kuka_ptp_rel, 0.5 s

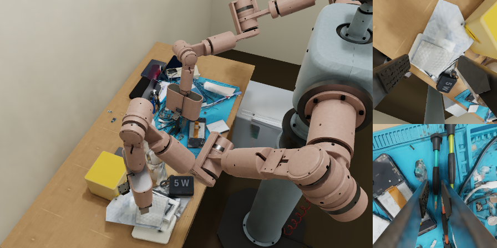R joints -28 104 29 -38 53 77 -33, 473 20 20, 5 22 -98, 98 -20 0, 20. L joints -129 -107 86 -105 26 138 -29, 437 416 148, 5 2 -100, 67 -74 2, 82. Camera 139 773 1042, 24 -59 -77, -93 -37 0

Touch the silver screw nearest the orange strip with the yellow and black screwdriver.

R: PTP_REL {A1 0.38, A2 -7.81, A3 0.02, A4 -15.58, A5 2.83, A6 3.07, A7 7.22}
R: GRIP(19.0)
